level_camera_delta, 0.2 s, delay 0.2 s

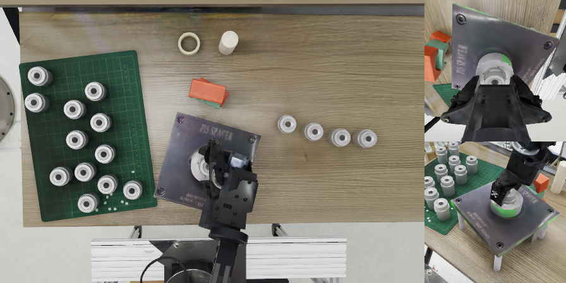R 28 738 -78, -21 98 0, 0 0 -100, 44. Camera 866, 5 100 -5, 100 -5 0

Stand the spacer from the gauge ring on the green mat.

R501499500501500480499
